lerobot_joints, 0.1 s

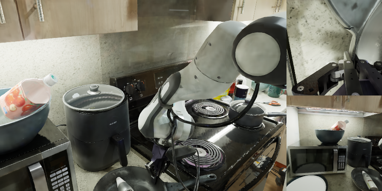R joints 6 10 -25 -143 36 145 -32, 441 -119 -10, 7 26 -96, 28 92 27, 6. Camera 138 440 619, 50 -78 -39, -84 -54 0
{"j1.pos": 5.8, "j2.pos": 10.1, "j3.pos": -24.7, "j4.pos": -142.6, "j5.pos": 36.3, "j6.pos": 145.2, "j7.pos": -31.8, "grip.pos": 7}

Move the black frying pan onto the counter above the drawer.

{"j1.pos": 5.8, "j2.pos": 10.6, "j3.pos": -24.4, "j4.pos": -142.8, "j5.pos": 36.8, "j6.pos": 146.4, "j7.pos": -32.1, "grip.pos": 40}
